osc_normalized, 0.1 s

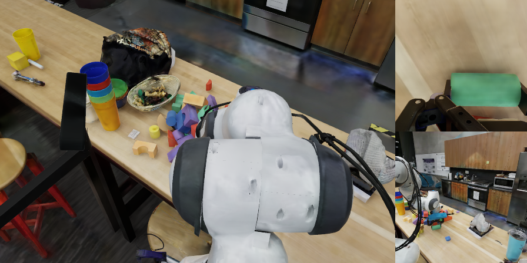R 404 119 18, 0 0 -100, -76 65 0, 74. Camera -205 -21 860, 62 30 -73, 42 -91 -2

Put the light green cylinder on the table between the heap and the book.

[0.000, 0.000, 0.000, 0.000, 0.000, 0.000, 0.24]
